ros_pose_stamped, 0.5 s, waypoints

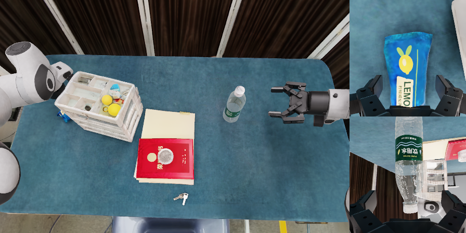R 545 -359 194, 23 88 -40, -96 27 3, 85. L 605 413 30, -12 -2 -99, -60 -80 9, 70. Camera 243 -28 859, 35 0 -94, -1 -100 0
right_pose: {position: {x: 0.5446, y: -0.3594, z: 0.1939}, orientation: {x: -0.501, y: 0.671, z: 0.340, w: 0.427}}
right_gripper: {position: 0.0850}
left_pose: {position: {x: 0.6050, y: 0.4132, z: 0.0300}, orientation: {x: 0.947, y: -0.316, z: -0.055, w: 0.027}}
left_gripper: {position: 0.0701}

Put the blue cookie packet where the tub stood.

right_pose: {position: {x: 0.5445, y: -0.3593, z: 0.1939}, orientation: {x: -0.501, y: 0.671, z: 0.340, w: 0.427}}
left_pose: {position: {x: 0.6059, y: 0.4131, z: 0.0243}, orientation: {x: 0.947, y: -0.316, z: -0.054, w: 0.029}}
left_gripper: {position: 0.0700}
